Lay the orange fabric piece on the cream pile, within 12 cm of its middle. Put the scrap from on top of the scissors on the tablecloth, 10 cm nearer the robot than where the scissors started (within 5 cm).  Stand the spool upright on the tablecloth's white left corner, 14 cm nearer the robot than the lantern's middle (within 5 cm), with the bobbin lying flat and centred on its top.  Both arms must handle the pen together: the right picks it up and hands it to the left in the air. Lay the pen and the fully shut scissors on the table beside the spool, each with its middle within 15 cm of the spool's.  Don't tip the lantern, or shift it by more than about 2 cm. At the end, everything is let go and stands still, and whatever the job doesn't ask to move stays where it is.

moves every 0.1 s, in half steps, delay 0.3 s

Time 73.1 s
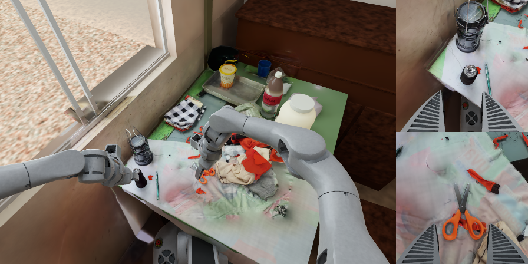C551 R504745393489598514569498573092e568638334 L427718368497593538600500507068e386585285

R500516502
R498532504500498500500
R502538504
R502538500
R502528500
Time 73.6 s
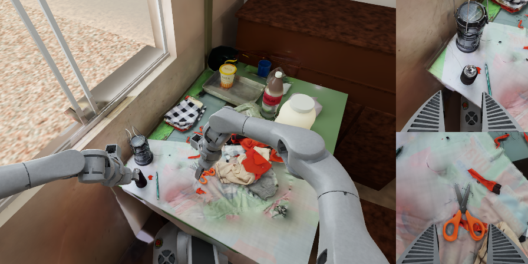C551 R504747393488598513569498573092e567639334 L427718368497593538600500507068e386585285

R502520498
R504512500
R506510500e502492502
R508506501502492498494e506484504
R504494506502486500494
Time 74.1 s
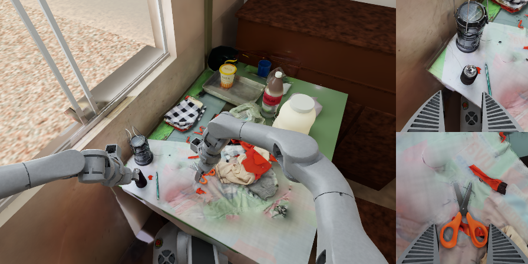C551 R504752393488598513568498573092e566641333 L427718368497593538600500507068e386585285

R509494509502484500488
R513496511502484500488
R513496509502482498488
R511496509502484498488
R505496508502490500488
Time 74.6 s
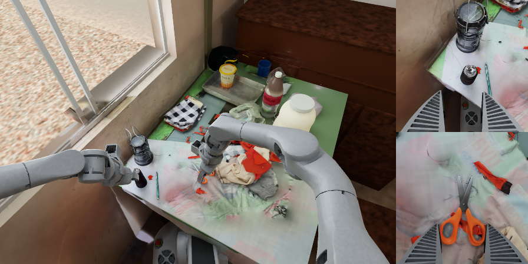C551 R505754393487598512561499579079e567639334 L427718368497593538600500507068e386585285

R504498506502496500488
R504500506502500498488
R504500506502500498488
R504500502500500500494
R504500500500500500494
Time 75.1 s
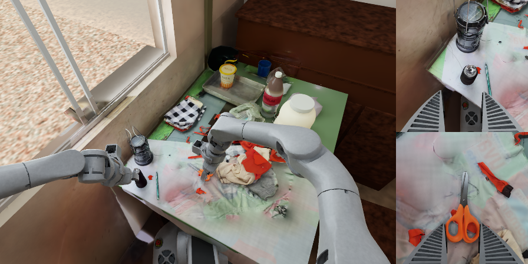C551 R506753393486598511554498584060e569637334 L427718368497593538600500507068e386585285

R504490504500500498494
R502480504500500498504
R500466502
R498456500
R496468500
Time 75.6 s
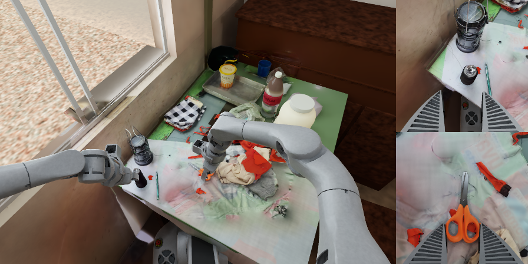C551 R507752394487598511554498584060e569636334 L427718368497593538600500507068e386585285

R498486500
R498496498
R496496500
R496496498
R496496498
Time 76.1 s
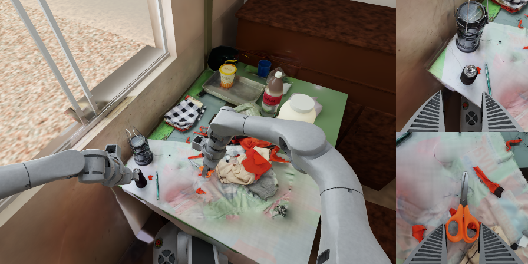C551 R507747394488599512553497585060e570633335 L427718368497593538600500507068e386585285

R496498498
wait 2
R484500495500506502500
R471500488500512500500
R454506475500518500500
R440508466500524500500
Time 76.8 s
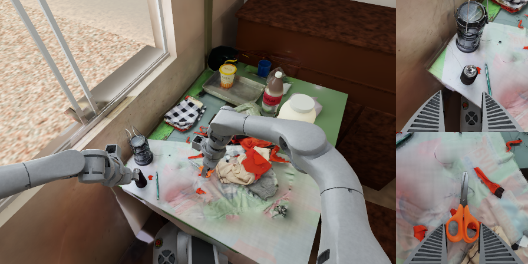C551 R506746394487598512554497584060e569633335 L427718368497593538600500507068e386585285

R452510469498518498500
R452512471498518498500
R440508470498524500500
R438508470500524500500
R436508471500522500500
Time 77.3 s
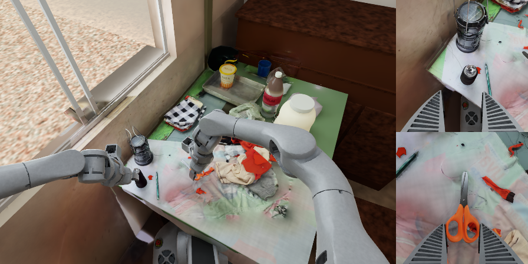C551 R495745389489598514568497573060e562638334 L427718368497593538600500507068e386585285

R432506469500524502500
R434506471500524502500
R440508472500524500500
R444508474500522500500e457498491
R450508474500518500500e462490495
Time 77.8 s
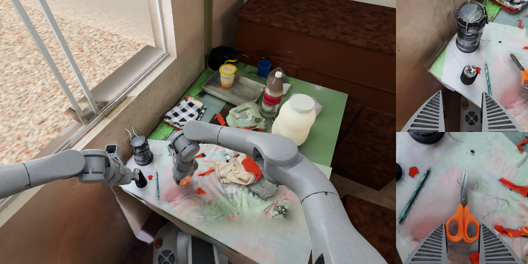C551 R479745383492598516582497557060e552642332 L427718368497593538600500507068e386585285

R462500493502514500500
R476510496502510500500
R488522495
R492526493e486490499
R496524496e488484503
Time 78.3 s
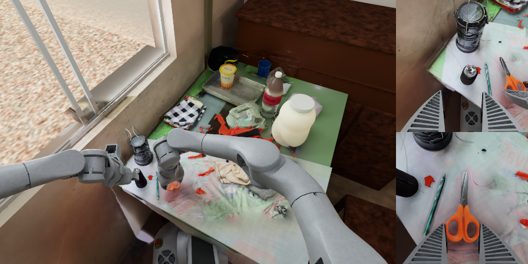C551 R467746377494598517590498543060e543643330 L427718368497593538600500507068e386585285

R491504507
R496508504502502500500
R498512502
R500514500
R502518498e492490501
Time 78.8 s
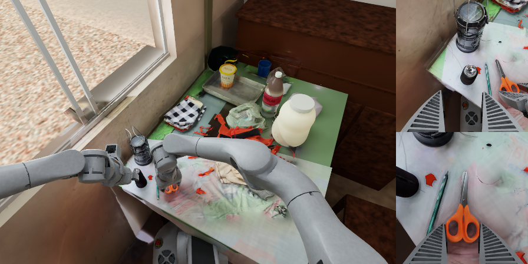C551 R465750376495598517591498541060e540642329 L427718368497593538600500507068e386585285

R504516498e494486504
R497498508502502500514
R500498506502502500510
R504502504502500498506
R504502502
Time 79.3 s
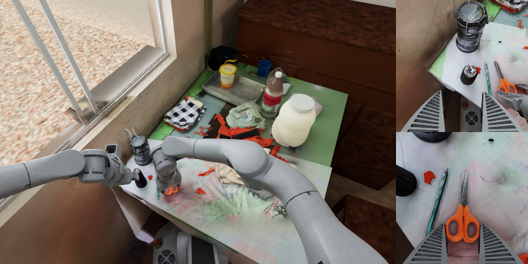C551 R465753376495599516591498541061e539641329 L427718368497593538600500507068e386585285

R504502502
R504502502
hold
hold
hold
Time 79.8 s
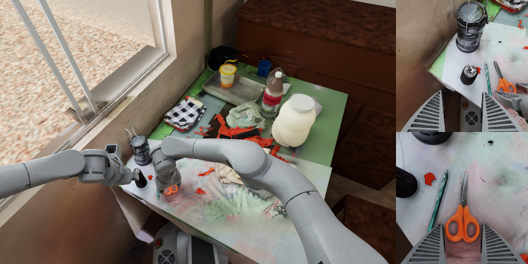C551 R465753376495598517592497540069e538641329 L427718368497593538600500507068e386585285

hold
R500482500
R500464498
R503432486500502502521
R508408474500502502521
R514404475500500502512
R514408477
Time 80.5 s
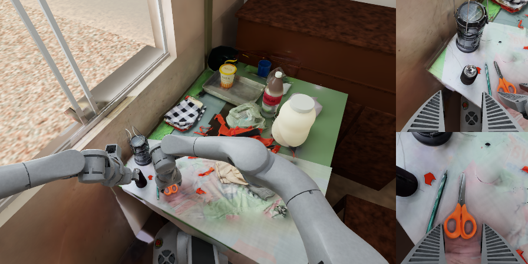C551 R466749375496598517591496541073e540638331 L427718368497593538600500507068e386585285

R507446488e523444512
R498478500e506466504
R496492506
R496498498
R496498498
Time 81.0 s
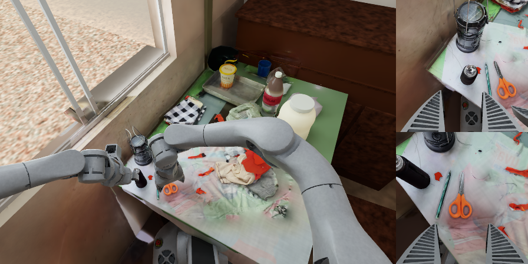C551 R469731369496598517591497540088e550625336 L427718368497593538600500507068e386585285

R496498498
hold
hold
hold
hold
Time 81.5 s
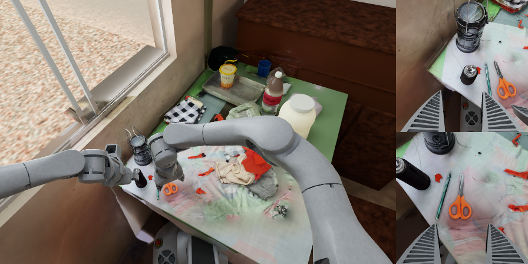C551 R469731369496598517591497541088e549624336 L427718368497593538600500507068e386585285

hold
hold
hold
hold
hold
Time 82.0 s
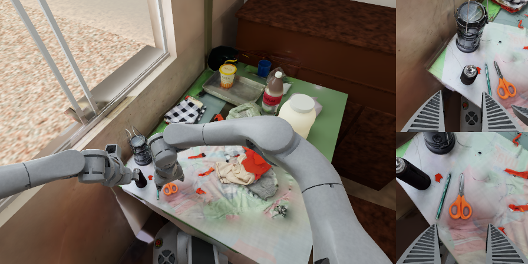C551 R468731369496598517591497541088e549624336 L427718368497593538600500507068e386585285

hold
hold
hold
hold
hold
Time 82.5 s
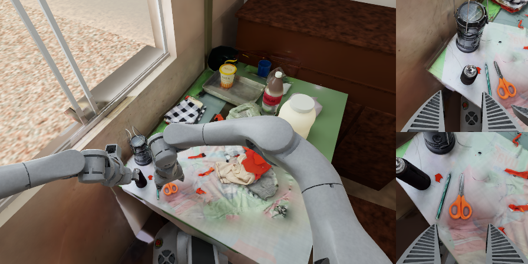C551 R468731369496598517591497540088e549624336 L427718368497593538600500507068e386585285

done
